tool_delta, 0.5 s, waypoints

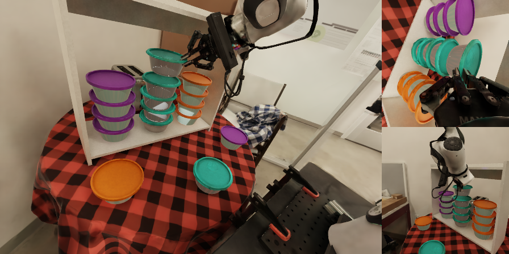R 11 133 585, -69 65 30, -61 -76 24, 13. Camera 494, 13 56 82, 97 -24 0

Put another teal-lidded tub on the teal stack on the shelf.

R501483529500499503487
